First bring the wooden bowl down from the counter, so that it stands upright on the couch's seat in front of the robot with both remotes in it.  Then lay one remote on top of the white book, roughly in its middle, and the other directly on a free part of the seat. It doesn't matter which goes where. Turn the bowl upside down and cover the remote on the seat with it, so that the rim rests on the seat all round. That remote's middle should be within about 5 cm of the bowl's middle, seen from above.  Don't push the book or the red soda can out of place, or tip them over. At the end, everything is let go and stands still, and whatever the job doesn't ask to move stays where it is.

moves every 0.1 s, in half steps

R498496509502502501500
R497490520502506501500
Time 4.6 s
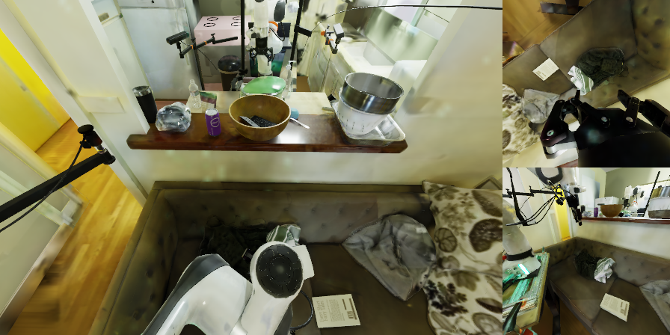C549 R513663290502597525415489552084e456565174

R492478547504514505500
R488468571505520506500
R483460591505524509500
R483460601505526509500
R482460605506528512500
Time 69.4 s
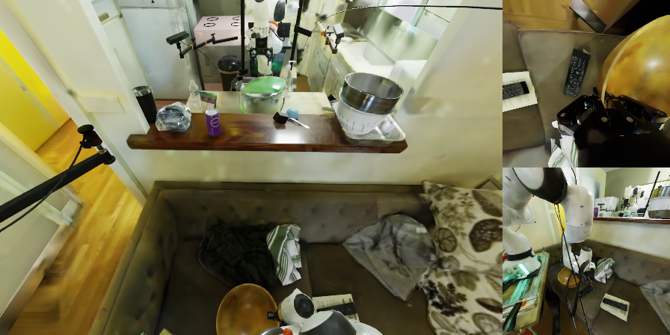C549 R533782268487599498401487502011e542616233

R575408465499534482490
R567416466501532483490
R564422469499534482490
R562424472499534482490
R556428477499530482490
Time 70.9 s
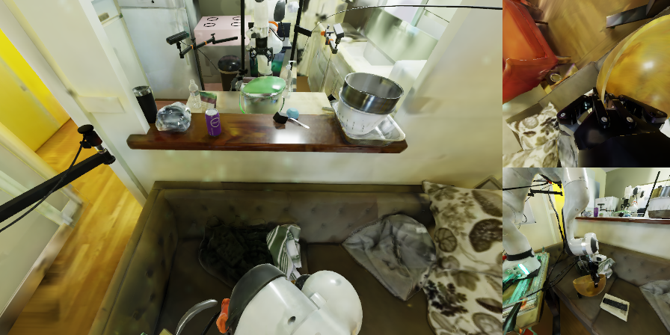C549 R574752256537588469430548553011e515592249

R516422492471520460490
R504426501469516458490
R490428513466510459490
R481432518465506457490
R476434522463504459490
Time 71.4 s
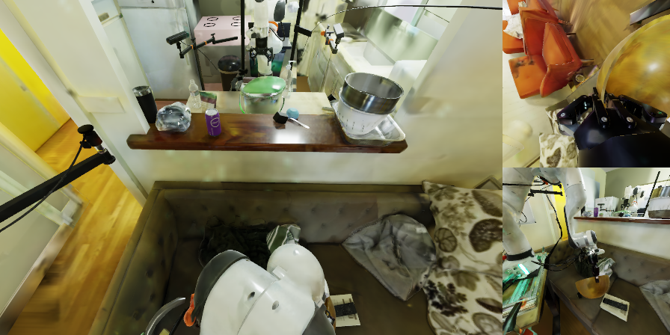C549 R574741258555567450451574545011e503591256

R476438522462504461490
R479448517464504465490
R486456512466504469490
R492468504473504476490
R497476498479504481490
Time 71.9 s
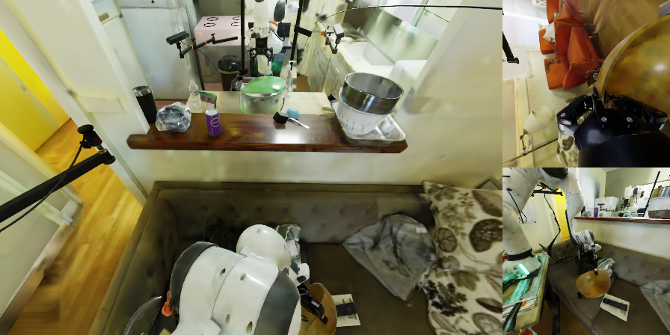C549 R570734263566546441466589532011e494594264

R501482493486504489490
R501484488489504494490
R501484486492506497490
R500482487492506497490
R500482487494506498490
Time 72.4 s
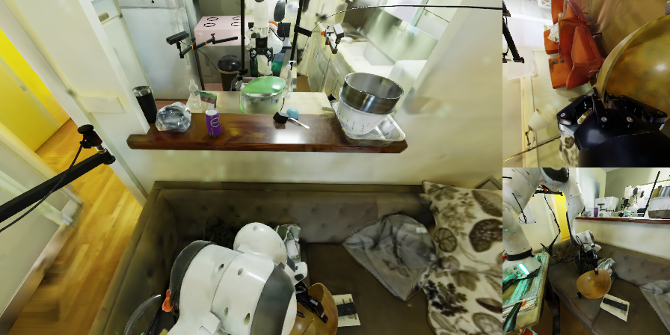C549 R570733263568541439470591529011e493597266

R498482486493504499490
R499486489493504499490
R496490492
R498494496
hold
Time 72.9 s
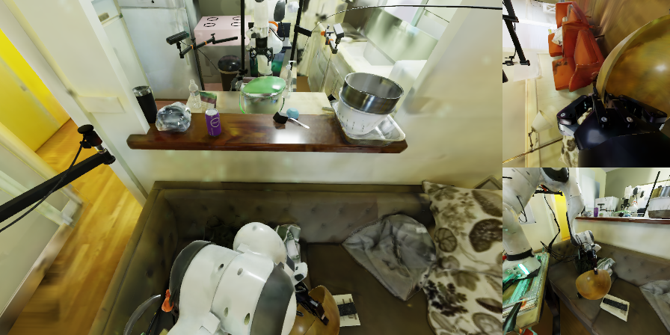C549 R570732262567538437473592527011e493597266

hold
hold
hold
hold
hold
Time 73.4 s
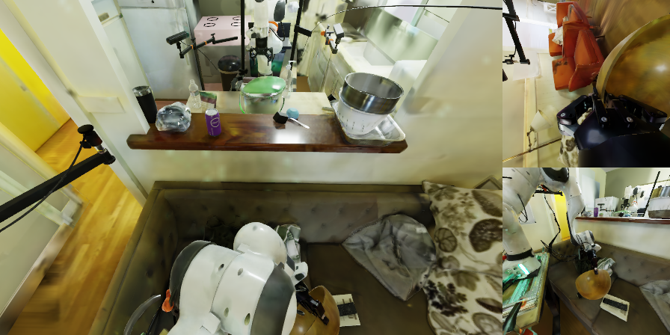C549 R570731262567538437472592526011e493597266

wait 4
R493498502500496497490
R490498503498496493490
R479500504491490483490
R469500507484484472490
R460504509477478462490
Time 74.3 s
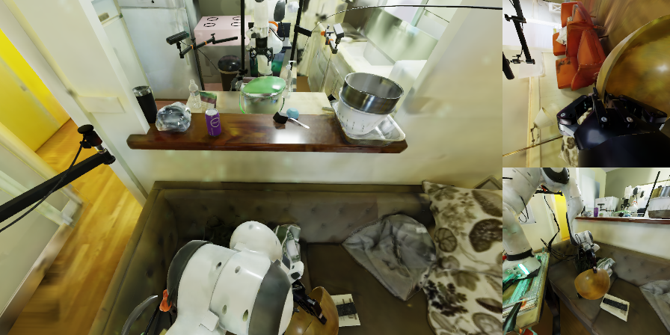C549 R567730262570532436475595521011e490599268

R453510514474474455490
R455516516474470449490
R458522518473468446490
R460532512474466445490
R458542505476466446490
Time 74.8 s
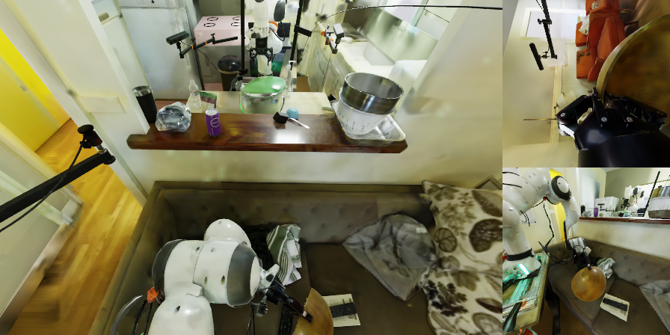C549 R556732263583503445498600501011e477614277

R457556497479466446490
R453562489480466444490
R453564489480468447490
R455566490484472449490
R460564497487478455490
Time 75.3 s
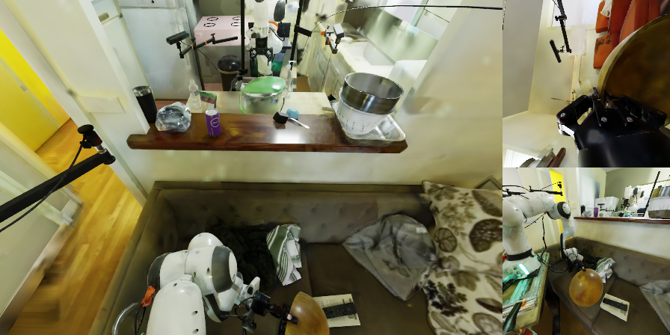C549 R545741262588474461524597489011e464640282

R465560503491484460490
R467558510493488467490
R466556511496492472490
R460554512499494482514
R456560514502494491500
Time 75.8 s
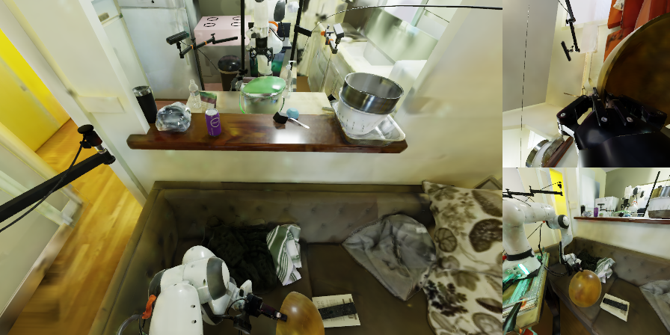C549 R536749266585459466538591486015e459659279

R452570513505494506512e489548484
R449576511509494517500e493524492
R452580503515494527512
R460578499520494533514
R469578494529496535527
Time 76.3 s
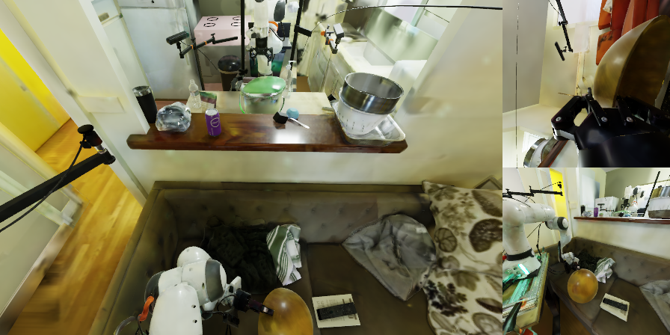C549 R525758270589471464528596491036e456660278

R475574486539496535518
R482566474546498528529
R485560461553500523521
R488558453556504516520
R489558449557506511511
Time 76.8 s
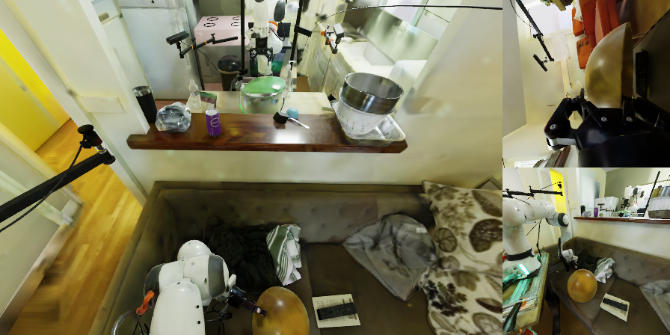C549 R520767271591494459515597517070e459653280

R489558446559510505514
R488558443559512503507
R488558443558516500509
R486560443558518500500
R485564448557522501500
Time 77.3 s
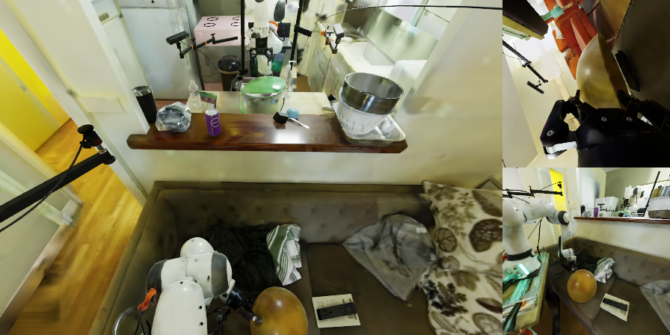C549 R517774267588508452517587547084e461649281

R482566451556524500500
R480570454554528502500
R479572456554530502500
R477576457554532502500
R476576459553532503500
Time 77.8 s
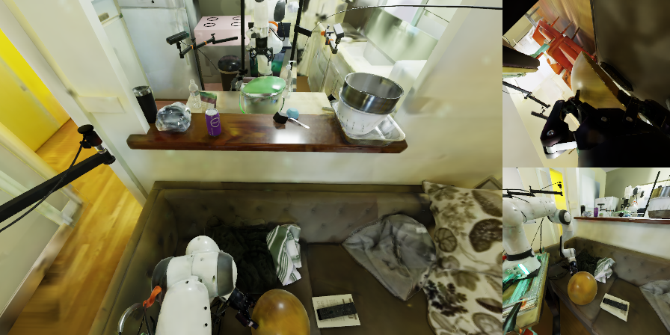C549 R513783266579525444526569568084e465648282

R474578462550534504500
R473578464549534505500
R472578468549536508500
R471580472550534511500
R470574477547532514500e514488501
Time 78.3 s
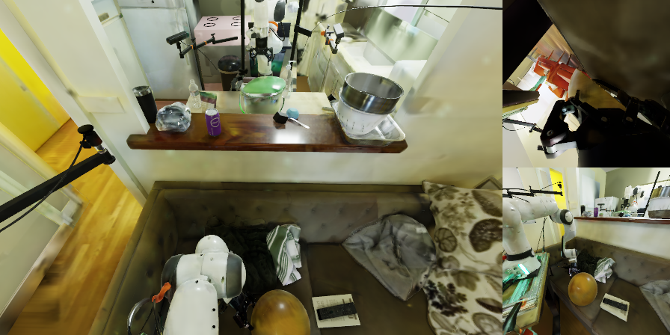C549 R508795266566545440537550578084e471647282

R469568478545530517500e506486502
R470552480539524518500
R472538484534518519500
R469524484528514516500
R469516488522512514500e474474500
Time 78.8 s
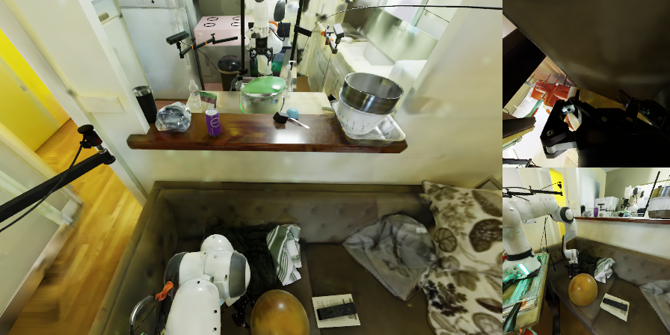C549 R503803269553564444541538583084e473644282

R471500492517508511500e460470499
R470486497514504505500
R471456505509500502500
R471432508
R477402510e455400490
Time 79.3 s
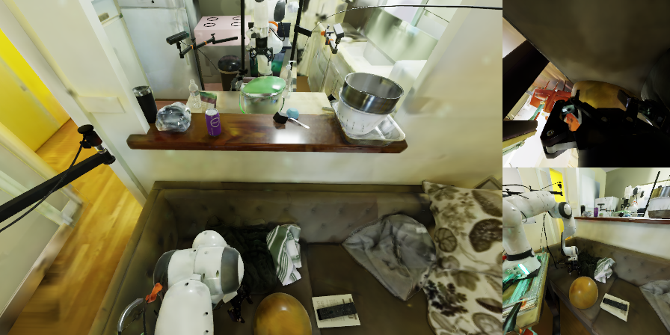C549 R498797274549569448542534584084e469635282

R484378505e459380481
R490366500
R494366495
R495394486
R498422480
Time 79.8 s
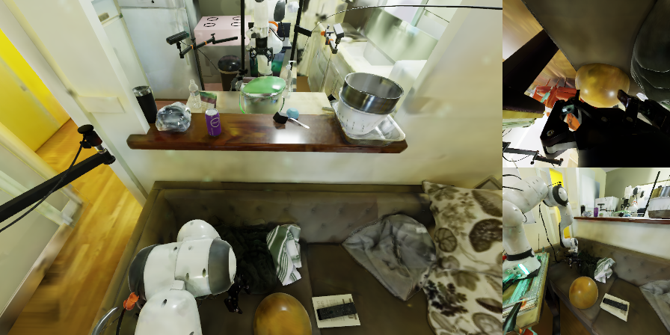C549 R496774280550570448542533585084e466616278

R498460473
R496488469e478484493
R496506469e478500498
R497514475
R498516480
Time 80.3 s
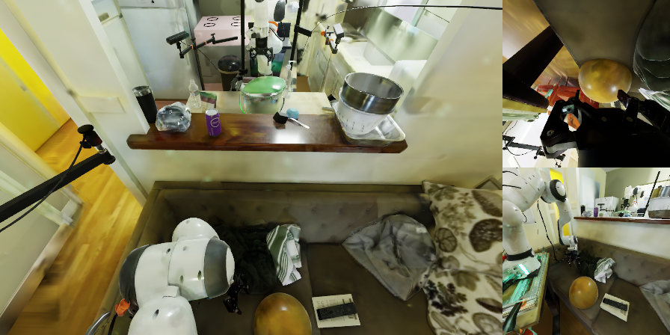C549 R496769279549569447542534584084e465610276

R501516483
R500516487
R499516492
R498514496
R500512500
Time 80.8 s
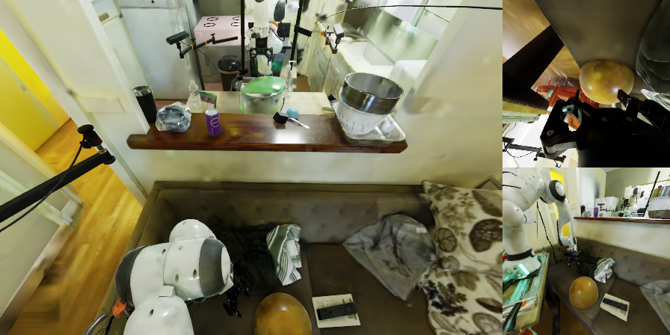C549 R496770276549569447542534584084e463610276

R502508501
R500504503
R499502504
R499500504
R499500504
R499500504
hold
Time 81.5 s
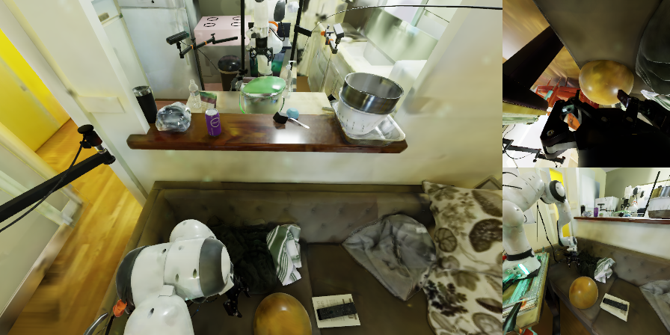C549 R496771276549570448542534584084e463611276

hold
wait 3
R499506492498498503500
R500510487495496506500
R500524470489488514485
R500536457486480522485
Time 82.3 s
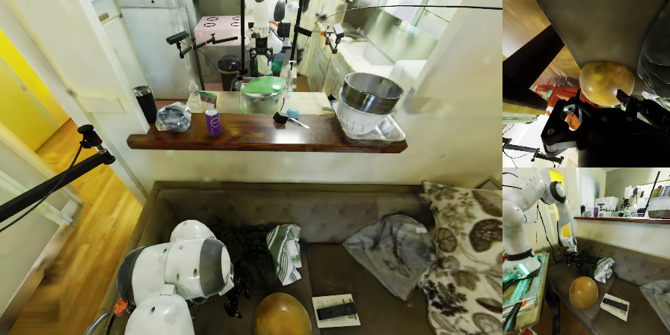C549 R496772275549569447539537584076e464612277

R501550440481474531471
R502558426479468537482
R502562418478466541468
R501562417477464543476
R502564418477466543471
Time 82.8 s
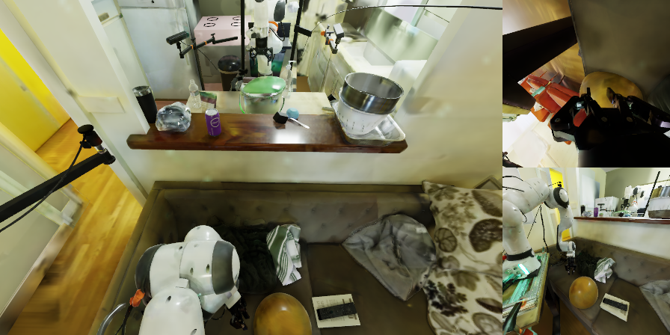C549 R497783262545572446514554583037e468620279

R504564422477466543481
R503548444484474533488
R509550446486476532486
R515556448484474531488
R517552455486476527491
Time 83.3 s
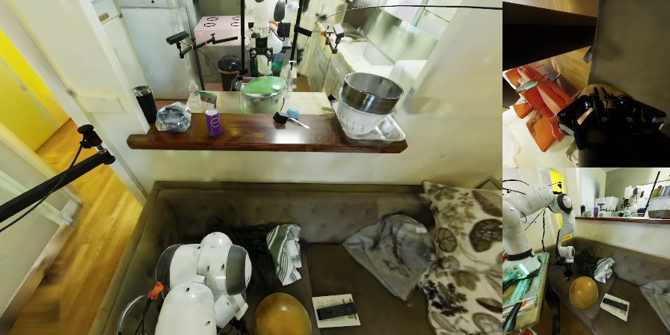C549 R498793250539573444490564576009e475629281

R527560458486478527493
R538564461486478527493
R541554473490482523493
R542546485494486518500
R534530499497490513500
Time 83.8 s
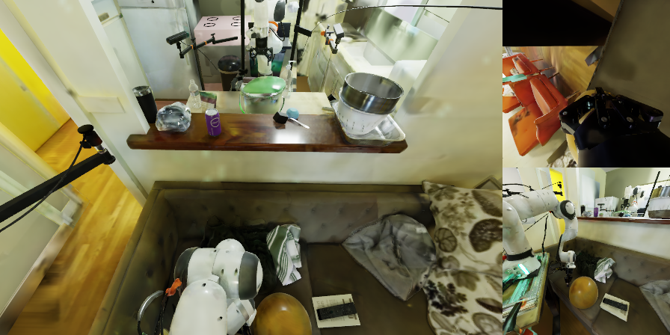C549 R504801244536573442476567570000e481637282

R529516508500492510500
R523508513499494507500
R520504513501494506500
R521502512502496504500
R526502512
